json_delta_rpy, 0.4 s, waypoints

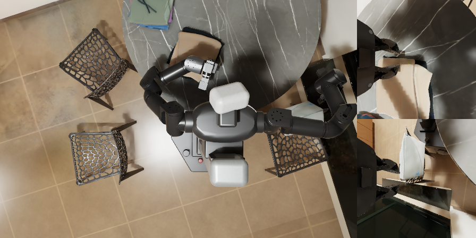R 111 -661 89, -35 -21 -91, 40 -92 6, 37. L 334 14 88, 20 -16 -97, 34 94 -9, 38. Camera 37 180 2004, -2 2 -100, 0 -100 -2

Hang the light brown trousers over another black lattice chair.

{"right": {"position": {"x": 6.1, "y": 1.9, "z": 29.1}, "rotation": {"roll": -0.1, "pitch": -0.5, "yaw": 0.2}, "grip": 0.41}}
